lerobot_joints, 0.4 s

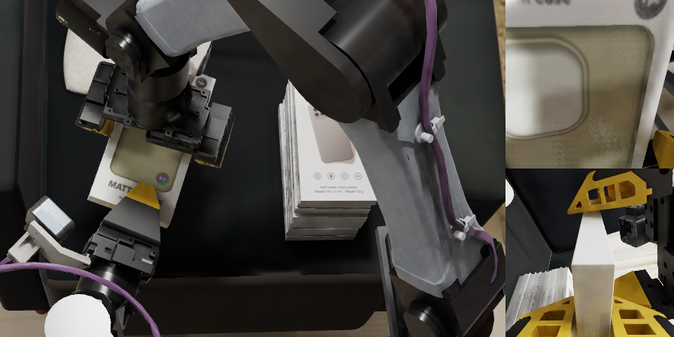R joints 125 188 134 54 57 -78, -256 390 225, 37 93 -1, 19 -7 98, 15. L joints 134 124 64 -31 0 65, -236 453 227, 1 -1 -100, 93 -36 1, 92. Camera -276 10 1229, 13 37 -92, 99 -9 10
{"right_j1.pos": 125.5, "right_j2.pos": 188.1, "right_j3.pos": 133.9, "right_j4.pos": 53.6, "right_j5.pos": 56.9, "right_j6.pos": -77.6, "right_grip.pos": 16, "left_j1.pos": 133.9, "left_j2.pos": 123.9, "left_j3.pos": 64.1, "left_j4.pos": -30.8, "left_j5.pos": 0.0, "left_j6.pos": 64.9, "left_grip.pos": 99}

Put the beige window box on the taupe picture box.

{"right_j1.pos": 125.5, "right_j2.pos": 188.8, "right_j3.pos": 134.5, "right_j4.pos": 53.5, "right_j5.pos": 57.1, "right_j6.pos": -90.2, "right_grip.pos": 0, "left_j1.pos": 133.9, "left_j2.pos": 123.9, "left_j3.pos": 64.1, "left_j4.pos": -30.7, "left_j5.pos": 0.0, "left_j6.pos": 64.9, "left_grip.pos": 91}
